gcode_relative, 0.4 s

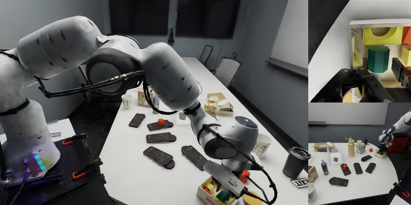R 582 -407 43, 1 0 -100, -7 100 0, 44. Camera 83 -608 653, 52 74 -43, 83 -56 3

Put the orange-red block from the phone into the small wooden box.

G91 G1 X-0.2 Y0.4 Z37.3 A0.0 B0.0 C0.0 S44.4
